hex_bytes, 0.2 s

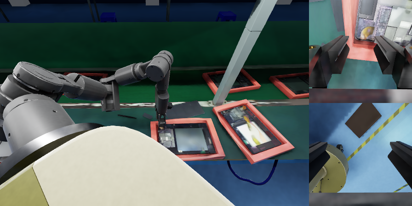R 582 547 -69, 1 100 2, 73 1 -69, 78. L 24 606 434, -3 100 -3, 18 -3 -98, 36. Base. Head 46 47. Camera 675, 0 74 68, 100 0 0

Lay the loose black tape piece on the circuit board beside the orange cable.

80080080080080080000081B7D17E380681F7DA83C800800800800800
